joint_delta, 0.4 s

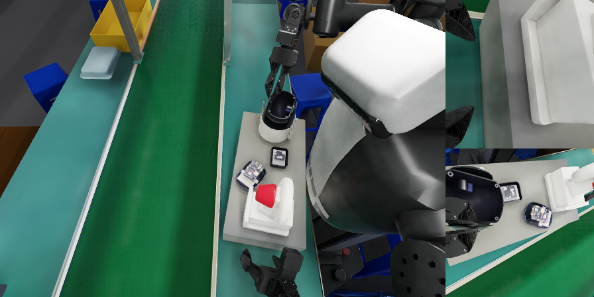R joints 76 -32 -78 -151 -23 25 80, 158 -351 313, 20 47 -86, 92 -40 0, 6. L joints -23 81 -81 -128 2 8 -14, 190 136 67, 11 -64 -76, -95 14 -26, 92. Camera 311 245 922, 2 -52 -85, -100 -3 0

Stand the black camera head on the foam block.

R506499523504520490485494 L500500500500500500500499
